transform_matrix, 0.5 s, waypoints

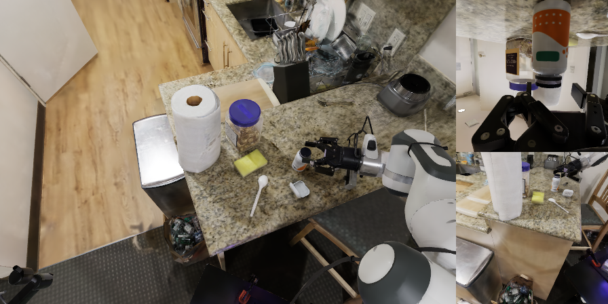R 603 103 113, -8 98 -21, -100 -9 -1, 67. Camera 102 179 804, 49 21 -85, 39 -92 0
matrix: 0.029 -0.996 -0.081 0.603 -0.204 -0.086 0.975 0.103 -0.979 -0.012 -0.206 0.113; gripper: 0.067

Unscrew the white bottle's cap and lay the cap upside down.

matrix: 0.023 -0.996 -0.081 0.611 -0.210 -0.084 0.974 0.097 -0.977 -0.005 -0.211 0.113; gripper: 0.066
